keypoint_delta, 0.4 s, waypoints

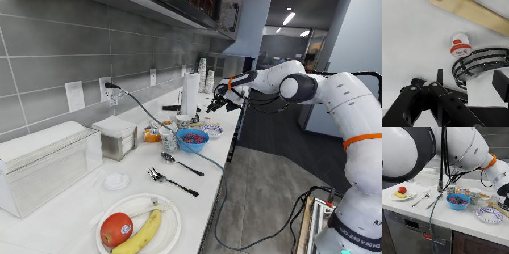R 179 399 1204, -43 80 42, -70 0 -71, 66. Camera 491, 4 40 91, 99 -11 0

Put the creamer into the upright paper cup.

R481557522502500499501500500
